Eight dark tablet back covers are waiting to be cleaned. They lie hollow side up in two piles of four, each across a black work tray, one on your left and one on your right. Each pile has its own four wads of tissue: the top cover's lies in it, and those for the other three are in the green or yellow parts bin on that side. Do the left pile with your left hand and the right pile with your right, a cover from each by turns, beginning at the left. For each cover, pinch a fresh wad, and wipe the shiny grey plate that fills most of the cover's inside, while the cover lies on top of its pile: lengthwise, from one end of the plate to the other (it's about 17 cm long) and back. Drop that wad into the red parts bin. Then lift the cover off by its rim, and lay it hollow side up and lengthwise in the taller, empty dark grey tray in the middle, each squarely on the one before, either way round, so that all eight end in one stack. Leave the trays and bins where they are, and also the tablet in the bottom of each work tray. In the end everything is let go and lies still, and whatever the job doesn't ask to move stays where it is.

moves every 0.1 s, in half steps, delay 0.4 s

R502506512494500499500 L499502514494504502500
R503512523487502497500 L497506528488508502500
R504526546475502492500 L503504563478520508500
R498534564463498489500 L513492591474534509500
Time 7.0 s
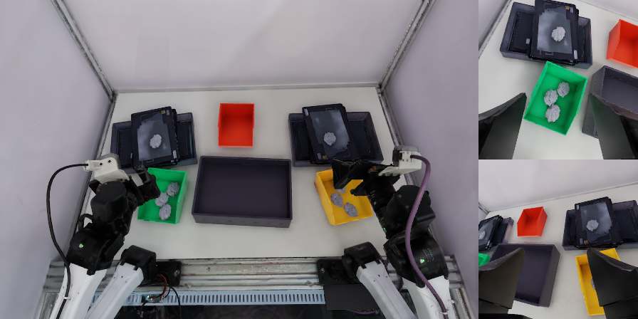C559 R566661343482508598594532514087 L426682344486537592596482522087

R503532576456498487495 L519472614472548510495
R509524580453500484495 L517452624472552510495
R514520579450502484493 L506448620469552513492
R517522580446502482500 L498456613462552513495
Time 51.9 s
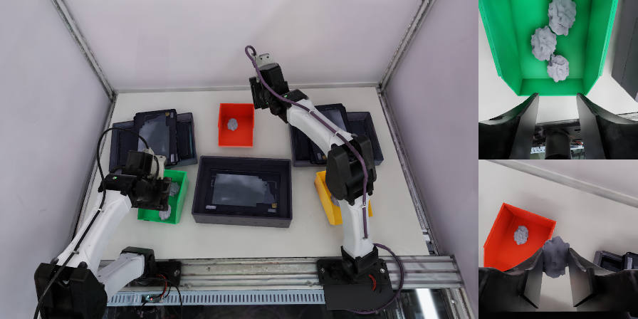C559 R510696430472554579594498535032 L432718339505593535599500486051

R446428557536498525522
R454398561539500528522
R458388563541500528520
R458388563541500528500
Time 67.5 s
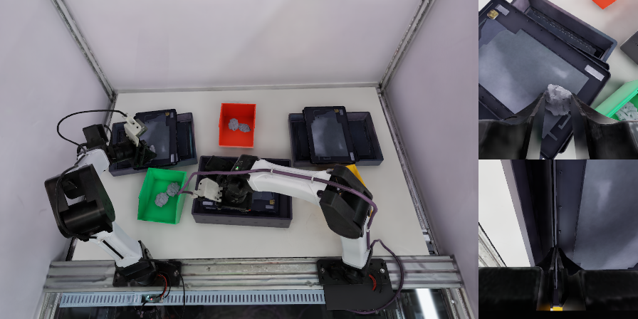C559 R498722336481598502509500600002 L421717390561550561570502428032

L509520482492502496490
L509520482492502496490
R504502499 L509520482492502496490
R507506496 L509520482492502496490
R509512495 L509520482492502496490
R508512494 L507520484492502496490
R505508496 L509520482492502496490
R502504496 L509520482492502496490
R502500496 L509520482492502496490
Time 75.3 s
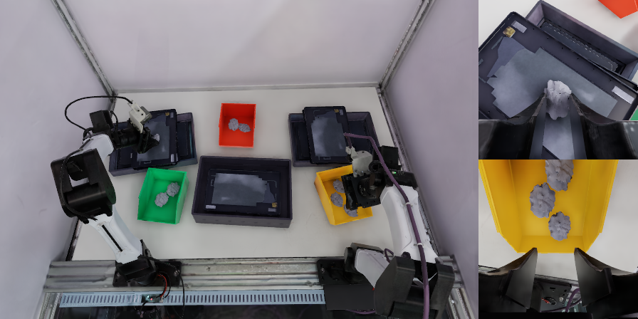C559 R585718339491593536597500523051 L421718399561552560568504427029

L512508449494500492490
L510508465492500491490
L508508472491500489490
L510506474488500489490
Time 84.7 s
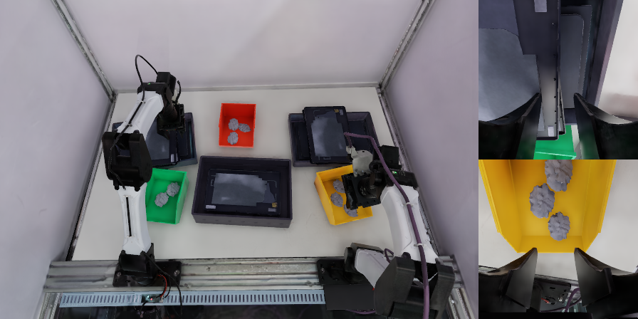C559 R585718339491593536597500523051 L437723410496597525599501511044

hold
R500514500497500500500 L499498498500502500460
R503526500 L499498498500502500460
R503552503492502499500 L504498499499502496468
R504578507487502497500 L506498498
R501590507485502497500 L506498498
R499584508487502497500 L503498497
R497564513
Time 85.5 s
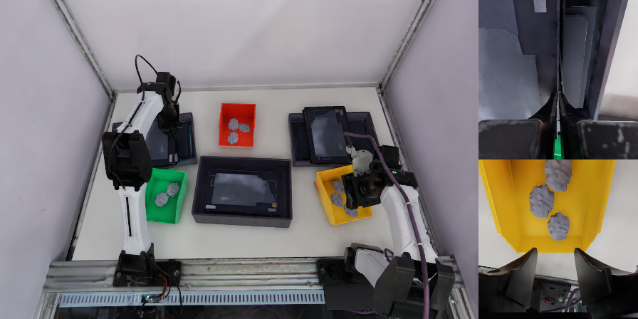C559 R585720340492593535597500523051 L436722410495597525599502512003

R497548515 L503498497
R497542513 L504490499
R495542507 L503480497
R494536499 L504456499
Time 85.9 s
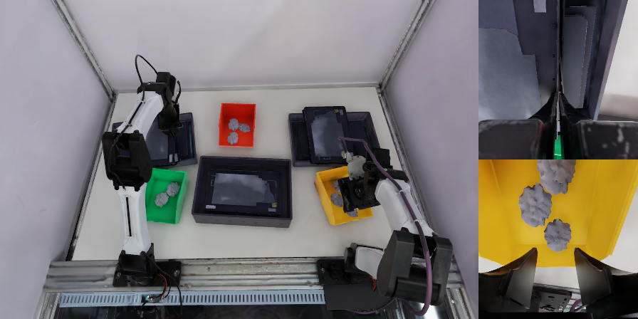C559 R586730340493596528598501522051 L436722410495597525599502512003

R495528497 L500434500
R495520494 L497430505
R494520492 L494440505
R493520488 L492466499
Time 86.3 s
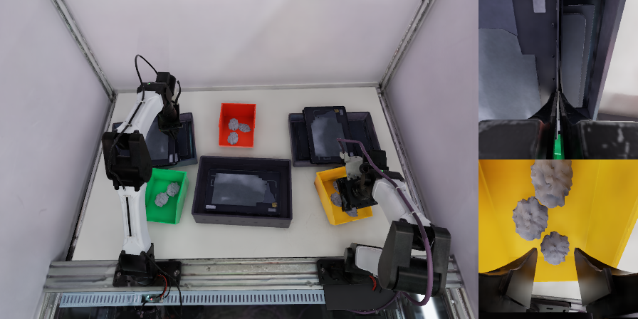C559 R586734342493595530598500522051 L437722409497597524599500511003

R493520488 L489488496497498505498
R494518487 L490498498498498507498
R496510493 L490498503501498507498
L491496508502498506498
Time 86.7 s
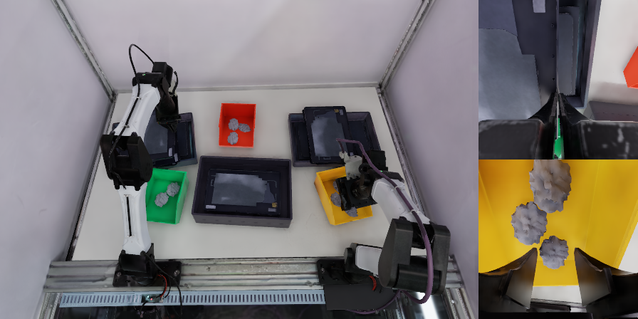C559 R586734343494595531598499522051 L438711410499597526599498510003

L491496508502498506498
L491496508502498506498
L492496509505498506498
L492494506504498505498
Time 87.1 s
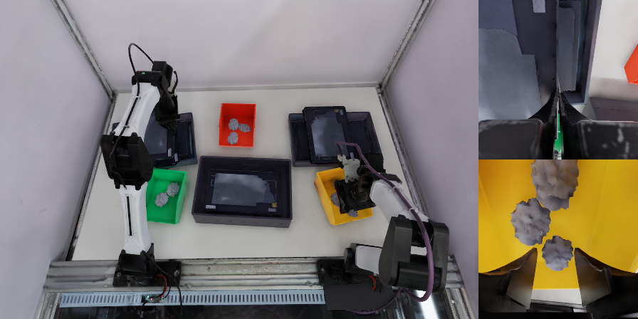C559 R585736342493596529598500521051 L438712409499597524599498510003

L494496505
L497496505
L498496504
L499496506
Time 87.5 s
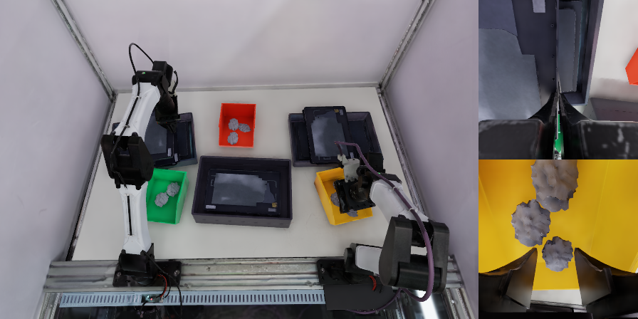C559 R585736342493595529598500521051 L437712409498597524599500511003

L501496504
L501496504
L501496504
L501498504
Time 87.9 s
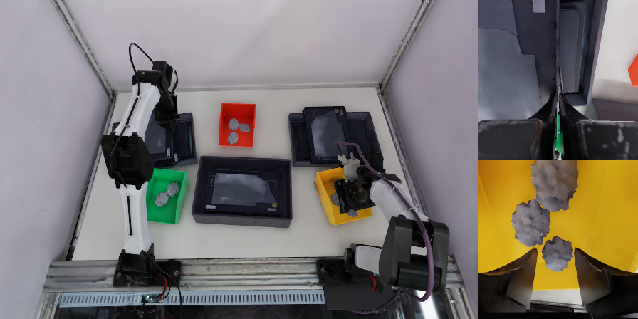C559 R585736342493595529598500521051 L437712409497597524599501511003

L501498504
hold
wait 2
R502500499500500500461 L508494491
R502500499500500500461 L516488479
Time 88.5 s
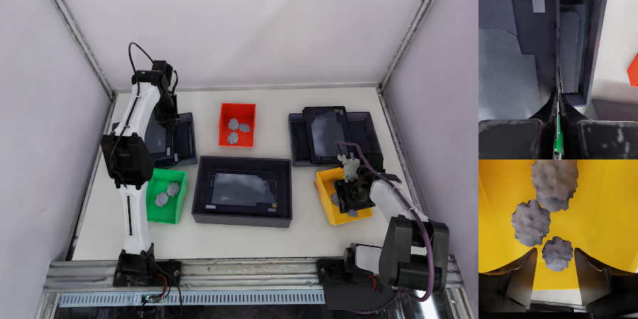C559 R585736342493595529598500521051 L437711410497597525599501511003

R502500499500500500470 L540480448500512500498
R502500499500500500482 L565472415500526500498
R502500499500500500482 L589464385501552502498
R502500499500500500482 L603456379507572499498
L602464382509588495498
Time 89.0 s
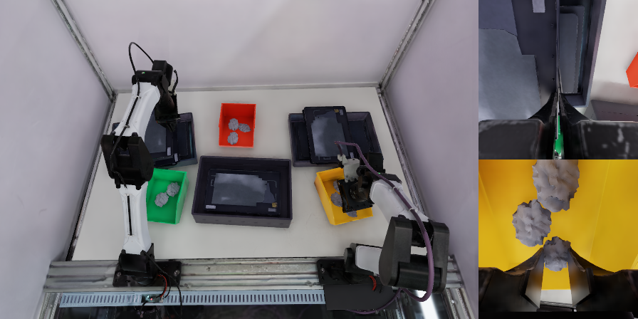C559 R585736342493595529598500521030 L439713407497597523599501510003

L599482384506596495498
R500484500 L595494385503598495498
R500468500503500500490 L594500384502600496498
R497436497 L594500384501602494498
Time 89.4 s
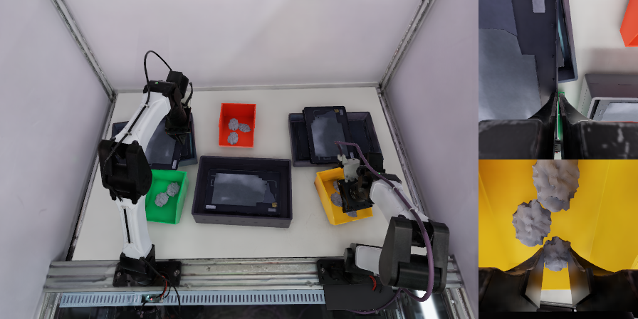C559 R585736342493595529598500521030 L452708391502597524599502484003

R497404497501500502490 L594496381501604494498
R499380511507502502490 L593496380499604496498
R499376514508506501490 L592498375498602494498
R507390540520524496490 L591500371496602495498
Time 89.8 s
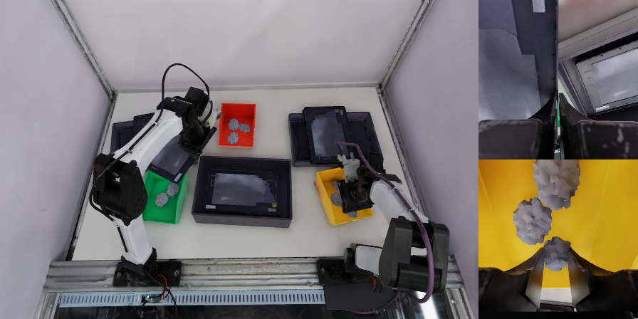C559 R585733340493596528598501521030 L468708372513597520578502438003

R518400566532542492490 L587504366495600497498
R528408604548566486490 L581508371495594497498
R531408632564582483490 L572514373493588498498
R520416650571594483490 L547536399492566499498
